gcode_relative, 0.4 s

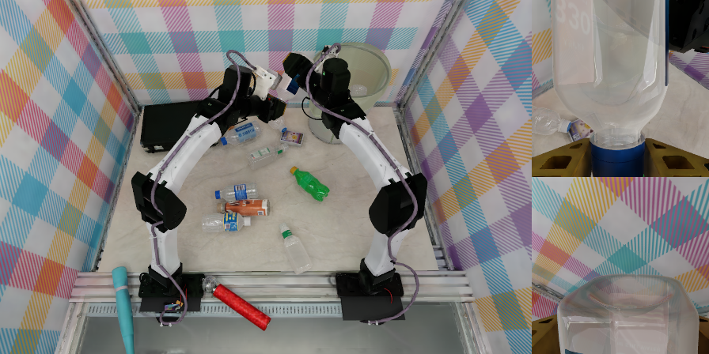R 537 -80 402, 89 45 -9, 24 -62 -75, 68. L 457 -30 329, 53 -70 -48, -73 -66 17, 29. Camera -159 -1 970, 50 1 -87, 0 -100 -2

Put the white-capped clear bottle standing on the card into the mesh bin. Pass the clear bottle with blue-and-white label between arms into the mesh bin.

T1 G91 G1 X0.4 Y-0.5 Z0.1 A0.3 B-0.2 C-0.2 S28.0
T2 G91 G1 X-0.1 Y1.1 Z1.3 A0.0 B0.0 C0.0 S5.1
